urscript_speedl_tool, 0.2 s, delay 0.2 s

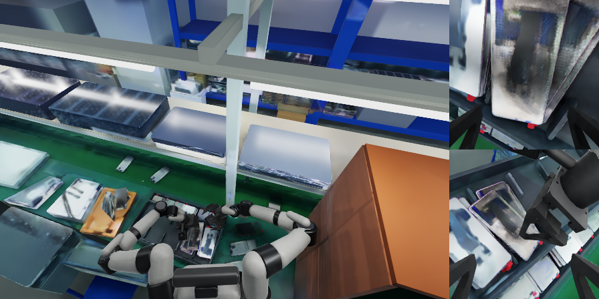R -89 1058 429, -70 70 -16, -53 -36 77, 88. L -188 1157 431, 30 95 -10, -95 30 -4, 81. Camera 1264, 0 74 67, 100 0 0

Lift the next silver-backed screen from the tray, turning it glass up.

speedl(in_tool([0.000, 0.000, 0.000, 0.00, 0.00, 0.00]), a=5) # right
rq_move(1) # right
speedl(in_tool([-0.010, -0.007, 0.026, -0.21, -0.05, 0.12]), a=5) # left
rq_move(21) # left
